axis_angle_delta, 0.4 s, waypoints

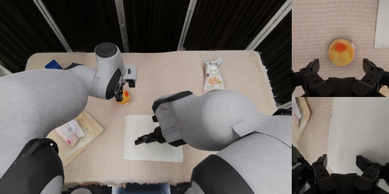R 266 -17 31, -16 70 -69, 16 -67 -72, 60. L 505 84 99, 2 0 -100, -100 -1 -2, 85. Camera 162 -36 873, 37 0 -93, -1 -100 0

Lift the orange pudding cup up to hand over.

right position: -0.2 0.0 0.1; rotation: -0.65 0.14 0.75 0.2; gripper: 6.0
left position: -0.1 0.0 -0.3; rotation: 0.34 0.92 0.20 1.0
